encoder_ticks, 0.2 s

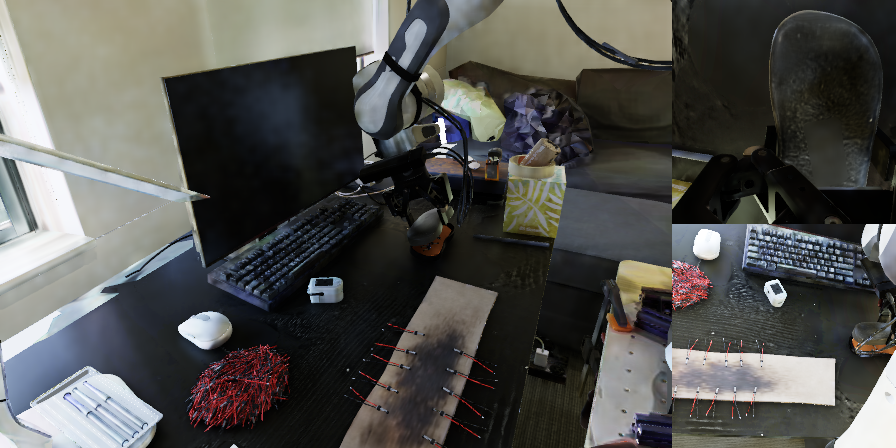R joints -15 38 -7 -105 -7 123 68, 490 -239 51, -39 -4 -92, 91 11 -39, 66. Camera 158 611 497, 50 -75 -44, -84 -54 -5
1877,2486,1965,849,1967,3451,2818,66

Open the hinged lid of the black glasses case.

1878,2487,1963,851,1967,3447,2820,27
